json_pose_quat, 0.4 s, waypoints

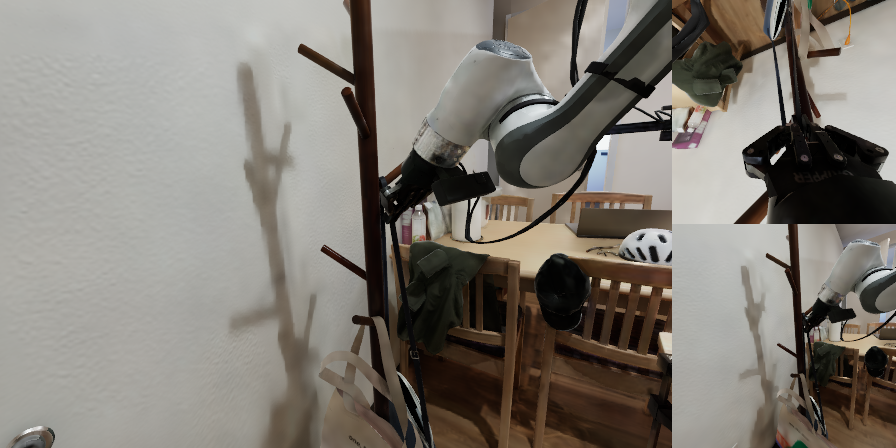R 607 -6 315, 62 -18 -76, 28 96 1, 14. Camera 292 557 467, 62 -75 -24, -78 -62 -8
{"arm": {"position": [0.607, -0.006, 0.315], "rotation": [0.343, 0.136, 0.928, -0.047], "gripper": 0.014}}

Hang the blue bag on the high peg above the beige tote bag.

{"arm": {"position": [0.604, -0.009, 0.340], "rotation": [0.350, 0.129, 0.927, -0.049], "gripper": 0.000}}
